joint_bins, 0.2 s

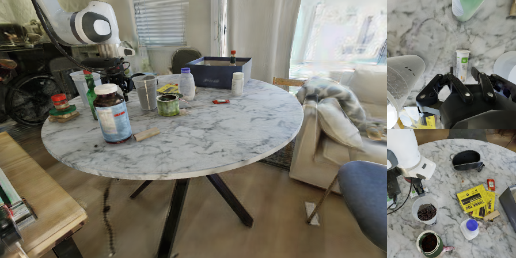R joints -8 22 16 -132 -14 153 -3, 510 86 28, -2 0 -100, -35 93 1, 53. Camera 82 -643 284, 69 55 -47, 60 -80 -4

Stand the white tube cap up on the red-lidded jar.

128 128 128 128 128 128 128 151
